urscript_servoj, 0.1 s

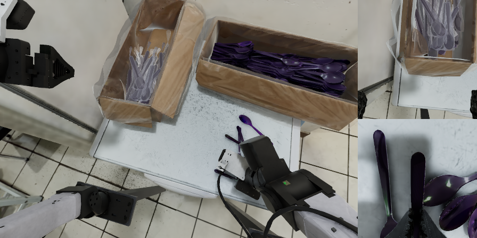R joints 35 80 30 -28 -2 -40, 187 -135 49, 16 15 -98, 95 -28 11, 8. L joints 13 76 98 -84 5 10, 270 322 361, 46 2 -89, 4 -100 -1, 94. Camera 131 -10 613, 31 18 -93, 22 -97 -11
servoj([0.6099, 1.4040, 0.5296, -0.4806, -0.0396, -0.6976]) # right
rq_move(234) # right
servoj([0.2297, 1.3321, 1.7055, -1.4694, 0.0914, 0.1722]) # left
rq_move(0) # left

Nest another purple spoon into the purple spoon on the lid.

servoj([0.7623, 1.4163, 0.5144, -0.4515, -0.0168, -0.6319]) # right
rq_move(255) # right
